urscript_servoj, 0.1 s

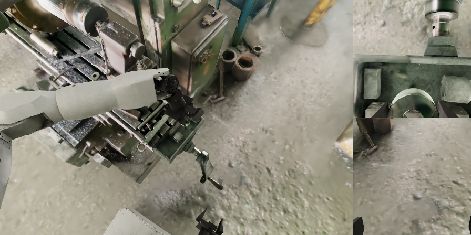R joints 23 -4 -1 82 -3 9 0, 440 -264 -368, 93 -3 -37, -3 -100 2, 89. L joints 80 37 -87 -79 24 30 68, 672 58 55, -4 -42 -91, -99 10 -1, 39. Torso joints -243. Base. Camera 383 -69 820, 33 20 -92, 52 -86 0
servoj([0.3992, -0.0622, -0.0229, 1.4361, -0.0551, 0.1547, -0.0013]) # right
rq_move(3) # right
servoj([1.3997, 0.6484, -1.5118, -1.3838, 0.4261, 0.5278, 1.1922]) # left
rq_move(144) # left
set_torso([-0.243])
set_base([0.000, 0.000, 0.0000])

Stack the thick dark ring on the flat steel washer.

servoj([1.3986, 0.7283, -1.4919, -1.4745, 0.4524, 0.6248, 1.1490]) # left
rq_move(255) # left
set_base([0.000, 0.000, 0.0003])
